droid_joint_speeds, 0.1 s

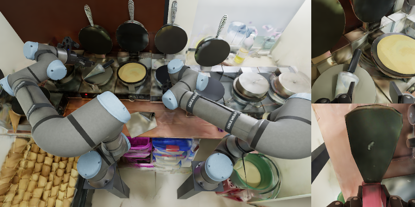R joints -43 -81 -116 -87 81 -32, 362 -170 194, -4 -27 -96, 99 -17 0, 30. L joints -45 -80 -108 -75 43 80, 540 384 359, 57 -46 -68, -62 -79 1, 53. Camera -200 3 1018, 57 0 -82, 2 -100 2

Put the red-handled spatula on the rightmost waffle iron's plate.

[0.04, 0.03, 0.46, -0.49, 0.01, 0.04, 0.75, 0.21, 0.49, 0.00, -0.22, 0.06, -0.38, 0.40]
